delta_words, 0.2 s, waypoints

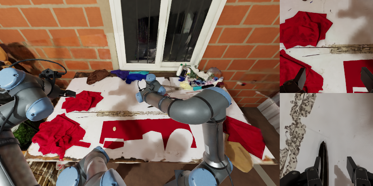R 81 875 686, 0 100 0, -33 0 94, 44. L -435 505 442, -1 87 50, 100 1 -1, 87. Camera 939, -1 74 68, 100 1 0

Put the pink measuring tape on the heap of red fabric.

R right 59 down 5 away 48 ccw 5 open 1
